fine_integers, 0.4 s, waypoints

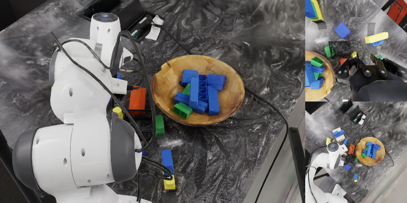R 362 222 143, -11 5 -99, -37 93 9, 50. Camera -258 -250 1070, 58 27 -77, 43 -90 0
36204,22233,14339,5775,-29834,-1115,4955

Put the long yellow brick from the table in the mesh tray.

40094,39197,10836,7288,-30110,-541,4951
